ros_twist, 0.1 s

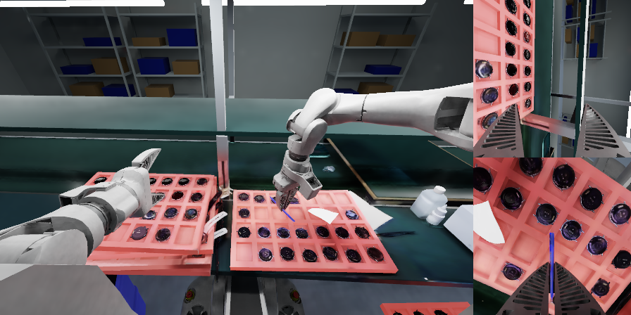R 254 -140 63, 9 5 -99, -48 87 0, 6. L 180 244 275, 93 -2 -37, 37 1 93, 119. Base. Camera -236 26 602, 84 0 -55, 0 -100 0

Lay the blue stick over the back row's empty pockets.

right_twist: {linear: {x: 0.035, y: -0.026, z: 0.008}, angular: {x: -0.02, y: -0.09, z: 0.20}}
right_gripper: {position: 0.003}
left_twist: {linear: {x: 0.000, y: 0.000, z: 0.000}, angular: {x: 0.00, y: 0.00, z: 0.00}}
left_gripper: {position: 0.119}
cmd_vel: {linear: {x: 0.000, y: 0.000}, angular: {z: 0.00}}
